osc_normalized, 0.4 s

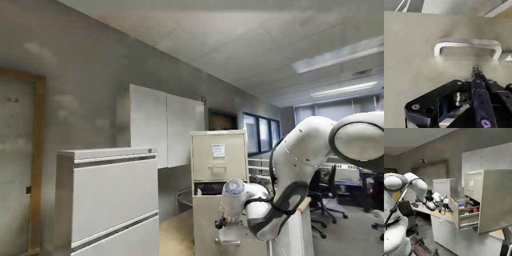R 542 -125 264, 45 -42 -79, 69 72 0, 0. Camera 53 512 703, 75 -66 9, -66 -75 -4

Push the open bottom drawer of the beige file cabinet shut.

[0.213, -0.203, 0.001, 0.000, 0.000, 0.000, 0.99]
